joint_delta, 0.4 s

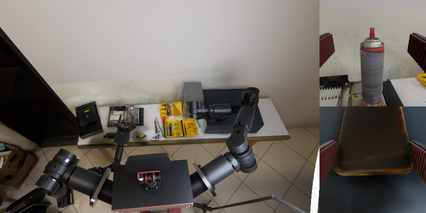R joints -36 41 26 -113 39 121 139, 453 -524 166, 35 -70 -63, -90 -44 -1, 81. L joints 88 90 -38 -93 95 65 -105, 464 172 235, 98 -19 7, -19 -98 0, 85. Camera -190 -44 1353, 54 -2 -84, -8 -100 -3

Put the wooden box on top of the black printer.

R524505462514514484518459 L500500500500500500500501
